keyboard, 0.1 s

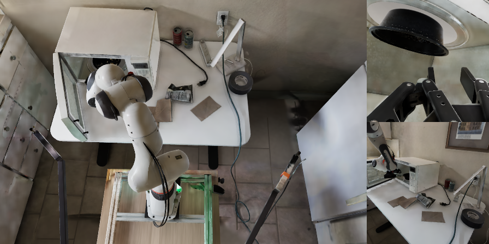R -518 1265 965, -23 43 87, -90 24 -36, 40. Camera 1428, 0 89 45, 100 0 0

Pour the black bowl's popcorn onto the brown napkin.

> s1 x1
